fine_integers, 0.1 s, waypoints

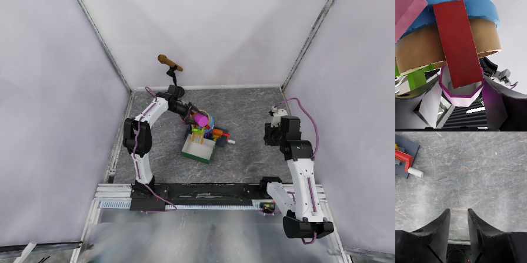R 213 -296 238, 71 5 -70, 8 -100 1, 27. L 337 30 213, -9 -84 -54, 64 -47 61, 53. Camera -173 0 971, 50 5 -87, 1 -100 -5
21252,-29574,23788,-28785,-1191,-12059,2672,33699,2964,21266,20715,6958,-4983,5256

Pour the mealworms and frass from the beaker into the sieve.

21225,-29612,23802,-28786,-1155,-12039,2700,33243,3027,21455,20482,7132,-5498,1200
